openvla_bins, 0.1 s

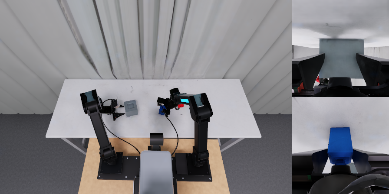R 130 91 1210, -47 35 81, -28 81 -51, 46. L -175 102 1228, 90 6 44, -20 -83 53, 60. Camera 1132, 0 -53 -85

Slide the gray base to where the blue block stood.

128 126 124 128 128 128 0 132 127 129 128 129 130 182
